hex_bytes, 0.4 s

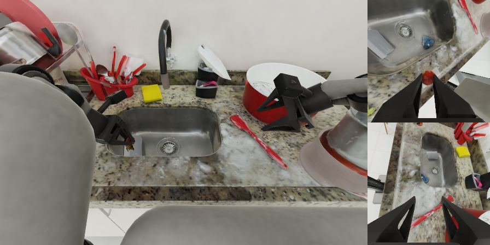R 212 299 313, -66 72 21, 2 -26 96, 56. L -155 370 293, 55 83 14, 78 -44 -43, 22. Base. Camera 476, 0 71 71, 100 0 0

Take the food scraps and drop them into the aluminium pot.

AD877ECCB639C376BC5F5A96BC2A9953D9E775BD0A800800800
